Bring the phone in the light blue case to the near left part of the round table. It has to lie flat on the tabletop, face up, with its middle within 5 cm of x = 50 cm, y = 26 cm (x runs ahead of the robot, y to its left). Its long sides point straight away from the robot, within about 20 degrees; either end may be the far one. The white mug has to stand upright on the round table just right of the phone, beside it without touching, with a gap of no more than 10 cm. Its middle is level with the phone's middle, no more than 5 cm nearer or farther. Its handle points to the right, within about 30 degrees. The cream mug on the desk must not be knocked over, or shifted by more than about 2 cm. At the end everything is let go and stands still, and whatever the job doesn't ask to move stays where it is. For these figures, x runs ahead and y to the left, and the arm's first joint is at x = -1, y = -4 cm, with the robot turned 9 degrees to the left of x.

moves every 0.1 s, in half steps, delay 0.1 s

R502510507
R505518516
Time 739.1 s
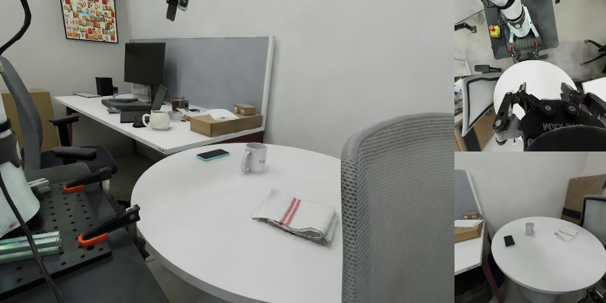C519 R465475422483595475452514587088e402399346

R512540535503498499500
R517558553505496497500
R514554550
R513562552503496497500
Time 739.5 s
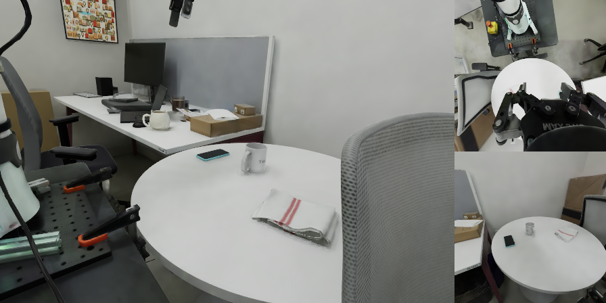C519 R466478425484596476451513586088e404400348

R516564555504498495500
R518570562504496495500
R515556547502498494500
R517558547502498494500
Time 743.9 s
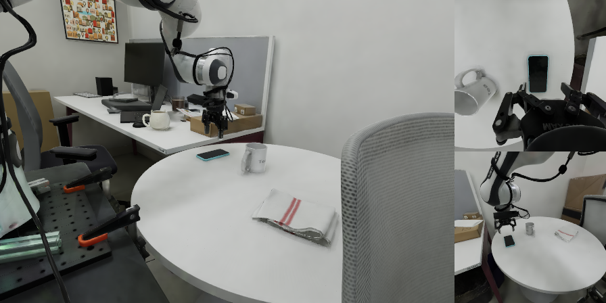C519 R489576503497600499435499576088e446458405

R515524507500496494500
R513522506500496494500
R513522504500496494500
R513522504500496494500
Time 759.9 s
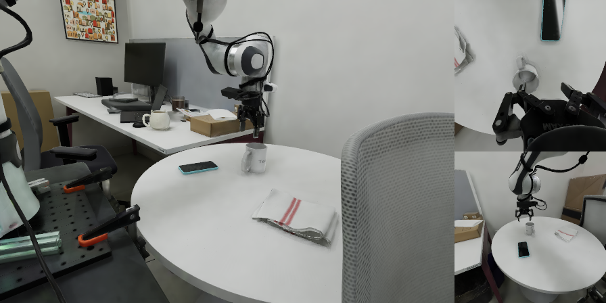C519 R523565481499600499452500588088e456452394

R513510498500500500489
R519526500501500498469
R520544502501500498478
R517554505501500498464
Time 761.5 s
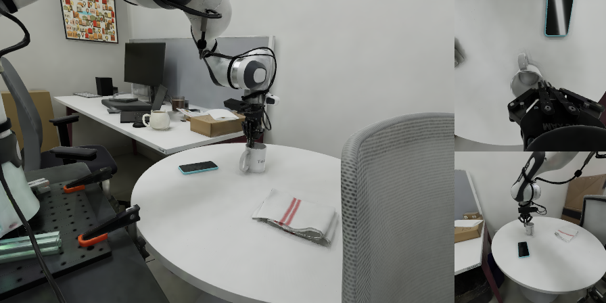C519 R526575480498600499452500588006e458460395

R505508504501500496494
R505494504501500496494
R504478501
R504456501
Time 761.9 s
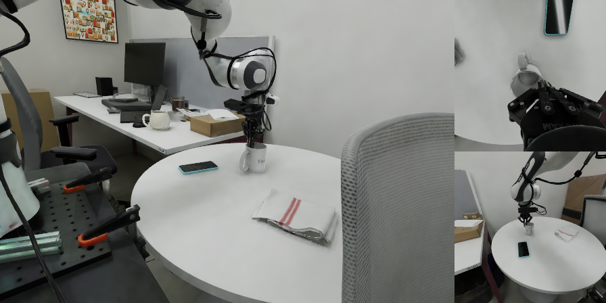C519 R526575481498600500452499588006e458460395

R503434497
R501428496
R498426493
R493438487
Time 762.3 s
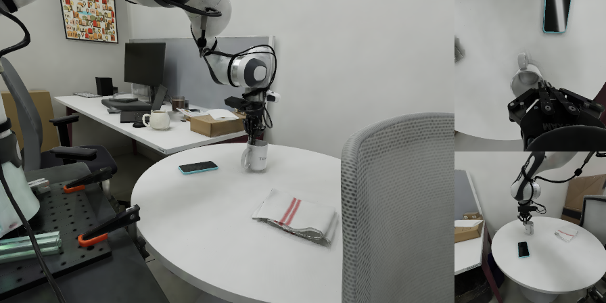C519 R527572482500600502452498588006e458459395

R488452484493500502494
R485462481492500504494
R484468478492500504494
R486468479492500504494
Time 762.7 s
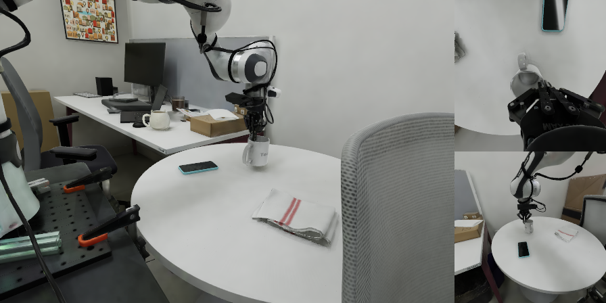C519 R528569483501600503452498588006e457458395

R488468479493500502494
R489468482495500503494
R490474486
R493486489
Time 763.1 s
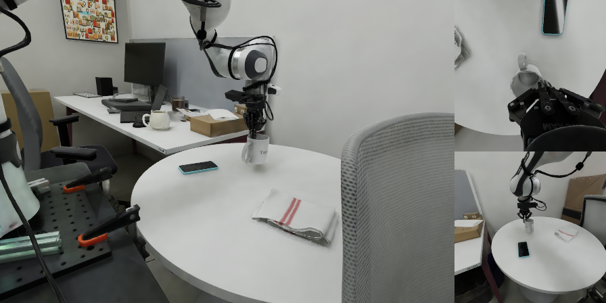C519 R527566482500600500452500588006e457456395

R496496492
R499506496
R502508501
R503506503
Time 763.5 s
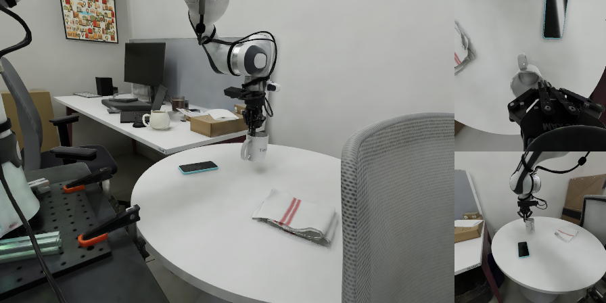C519 R526565480499600499452501588006e456453394

R504504508
R506502508
R506502508
R506502508
R506502508
R504502508
R504502508
R502502507
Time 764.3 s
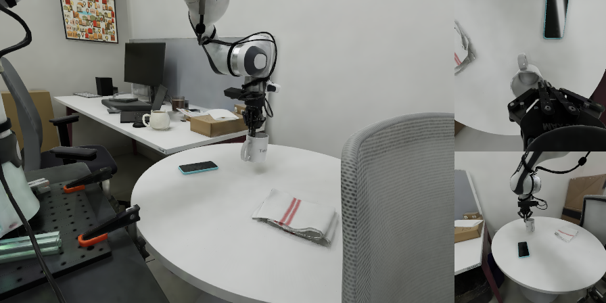C519 R526565480500600499452501588006e456453394

R502504507
R501504504
R501504504
R501504504
R499504502
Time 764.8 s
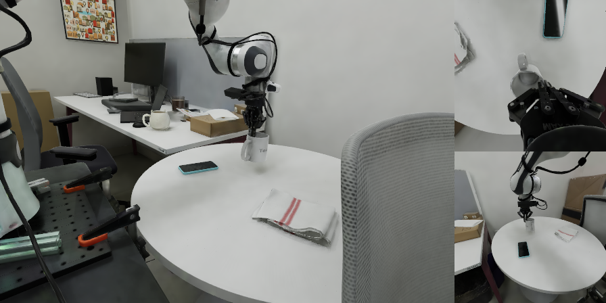C519 R526565480500600500452500588006e456453394

R499502502
hold
hold
hold
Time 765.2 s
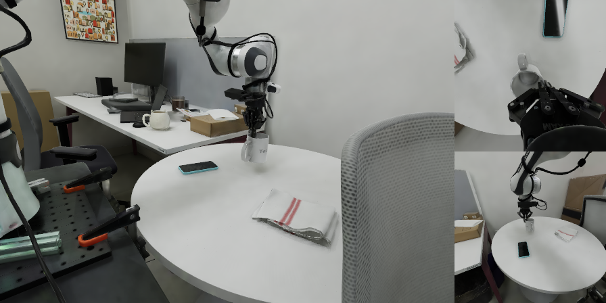C519 R527566480500600500452500588006e457454394

hold
R491498495500496500494
R487498489500492500494
R476498478500482500494
R465498464498472499494
R452494445498460499494
R442486430496450499494
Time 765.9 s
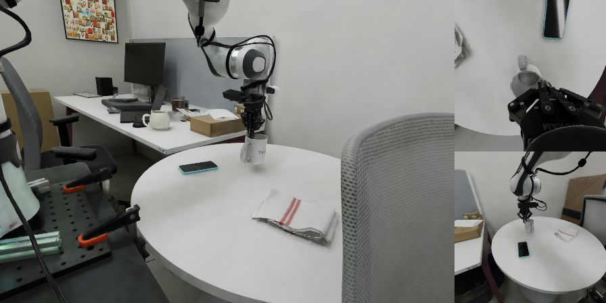C519 R524567481499600501447499585006e456452393

R435480419496444499494
R429476411495442496494
R426476408495440496494
R424476407495438496494
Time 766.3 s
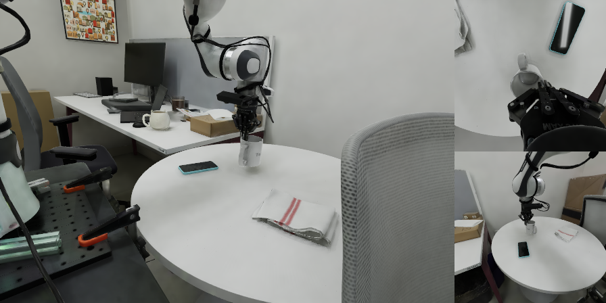C519 R518568474498600502429498570006e456445389

R424478407497438497494
R426478408497438495494
R428478408497438495494
R428478410497438495494
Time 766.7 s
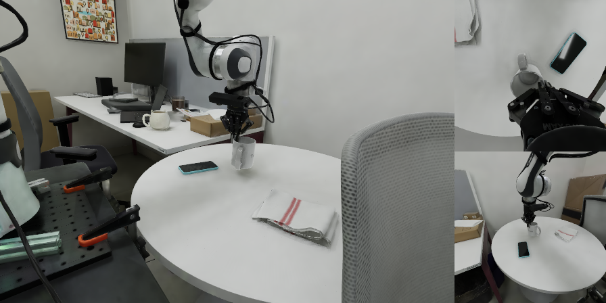C519 R508567466498600501412497548006e454436383

R427478412497438495494
R429478413497438495494
R431480413498438493494
R435482415498440493494
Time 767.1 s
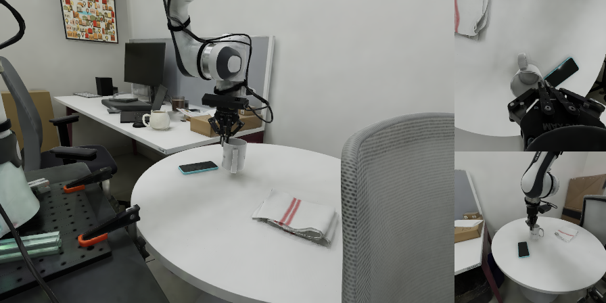C519 R500567458497600501403497526006e453430378

R438486418498442493494
R440490423500442494494
R445494428500446494494
R451498434500450494494
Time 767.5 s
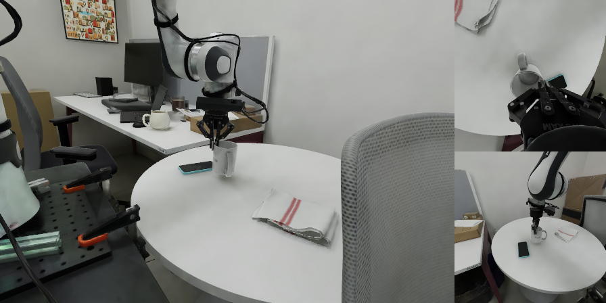C519 R491568448497600500400497497006e450424373

R458504441500460494494
R466508449500470494494
R473508458500478494494
R483502467500484494494
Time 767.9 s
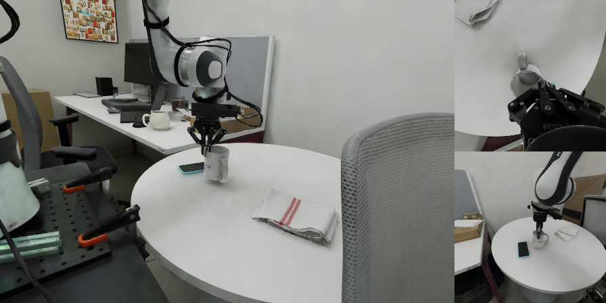C519 R484572442497600500402498481006e450423371

R491500474500488494494
R498502479500490494494
R502504480500490494494
R502508482500490494494
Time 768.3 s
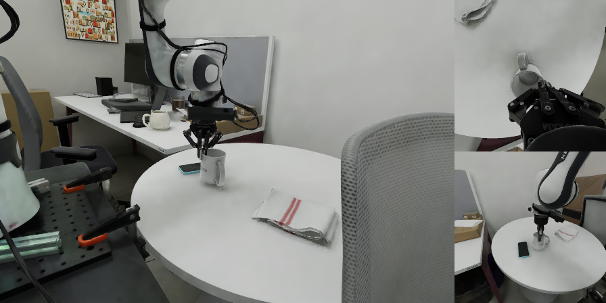C519 R482574440497600500402498478006e450423371

R500508485500492494494
R501512490499492496494
R500514492499492496494
R502510494499494496534
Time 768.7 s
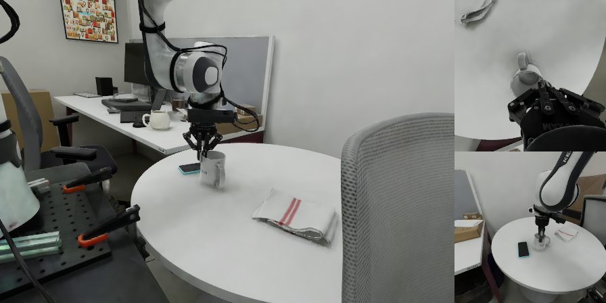C519 R482575439498600500403498478006e450423371

R502508494499494496534
R502508494499494496532
R502508494499494496523
R500508494499494496514
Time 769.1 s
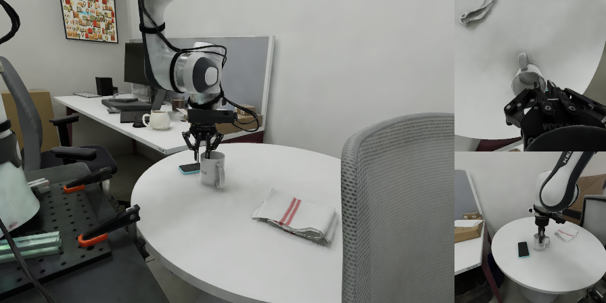C519 R482575439498600500403498477026e450423371

R500508494499494496506
R498508493
R495504494
R495502494
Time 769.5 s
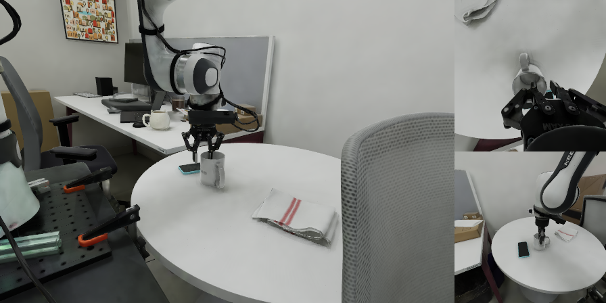C519 R483576439500600500403500475040e450423372

R497500497
hold
hold
hold
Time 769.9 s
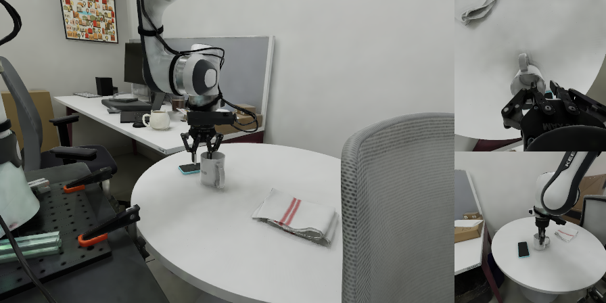C519 R482577438500600500403500474040e450424372

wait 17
R500490500
R500482500
R500458500
R498438499
R494406494499500504515
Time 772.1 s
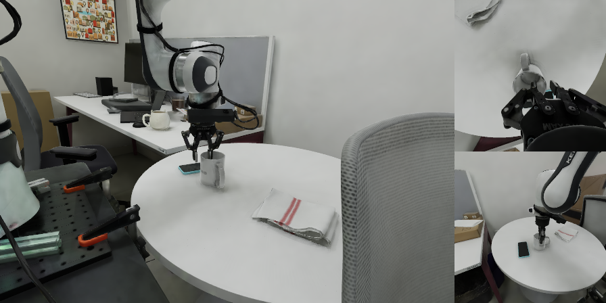C519 R483575439501600500403501475040e449422372

R490384486497500503514
R480374471497498503531
R469372459497498503522
R461390450497496503530
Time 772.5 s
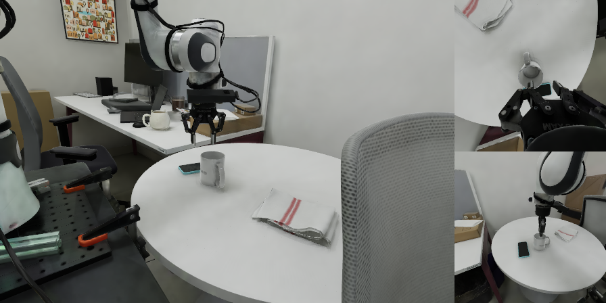C519 R483559439502600502403502476057e441414365

R460408448497496503524
R468434456497496503519
R473452466497496503510
R481472479496496505500
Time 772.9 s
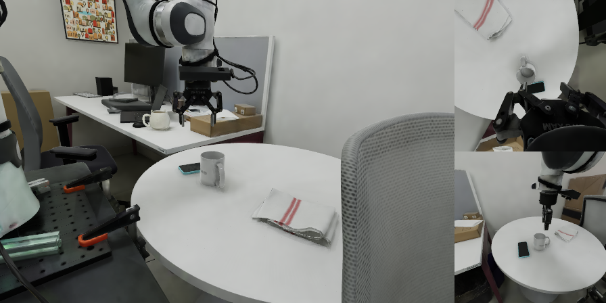C519 R479546434502600501403502476087e427406360

R487484489498496506500
R490492497500496506500
R494496500500496506500
R493496502500496506500
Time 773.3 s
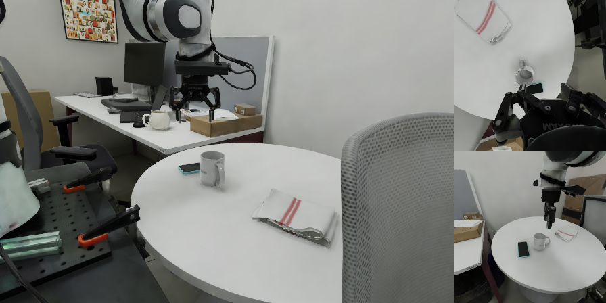C519 R478544431503600500403503476088e423404358

R494494505500496506500
R496494505500496506500
R498494506
R502494507
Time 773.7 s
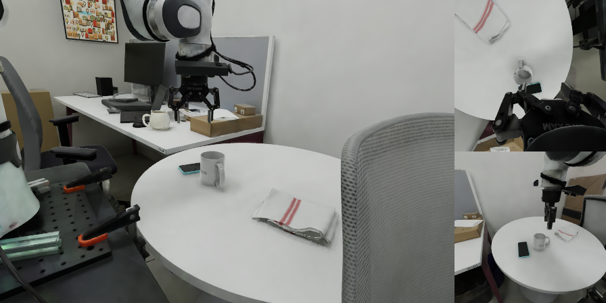C519 R477544431501600500403501475088e423404358

R503496505
R501500504
R501502503
hold
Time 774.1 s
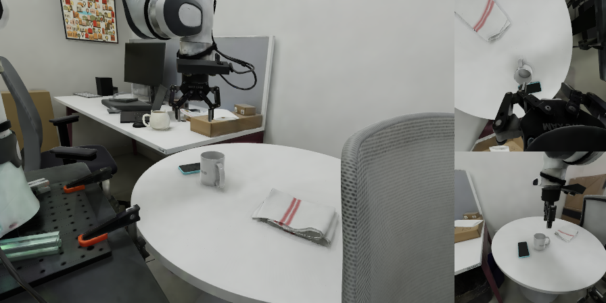C519 R477543431500600500403500474088e423404358

hold
hold
hold
hold
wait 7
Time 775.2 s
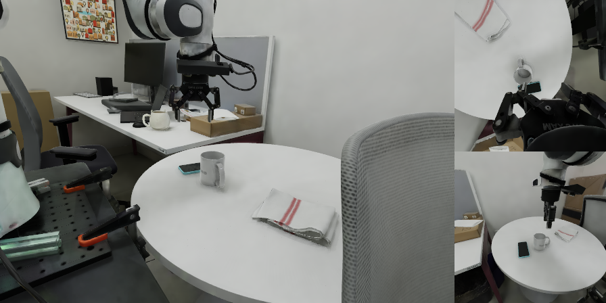C519 R477544432499600500403499474088e423404358

done
